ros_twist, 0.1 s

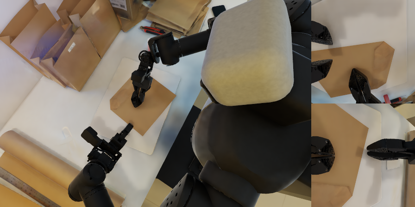R 362 29 16, -13 71 -69, 98 18 1, 0. L 327 137 28, 12 -69 -72, -25 -72 65, 30. Camera 137 197 949, 15 -24 -96, -84 -54 0

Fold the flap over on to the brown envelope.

right_twist: {linear: {x: 0.000, y: 0.000, z: 0.000}, angular: {x: 0.00, y: 0.00, z: 0.00}}
right_gripper: {position: 0.000}
left_twist: {linear: {x: 0.001, y: 0.000, z: -0.016}, angular: {x: 0.00, y: 0.00, z: 0.00}}
left_gripper: {position: 0.030}
